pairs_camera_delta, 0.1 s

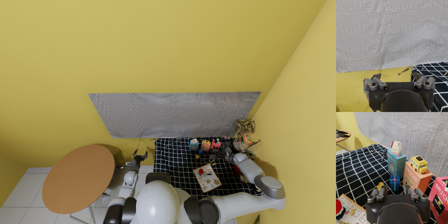R 355 368 1246, -65 3 76, 61 -58 54, 43. L -241 355 1277, 12 -47 87, 99 7 -10, 90. Camera 1232, -2 -70 -71

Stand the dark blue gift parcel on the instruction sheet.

R: position x=-2 y=+7 z=+9 rotation rx=+0.2 ry=-0.5 rz=-0.5 grip=+1
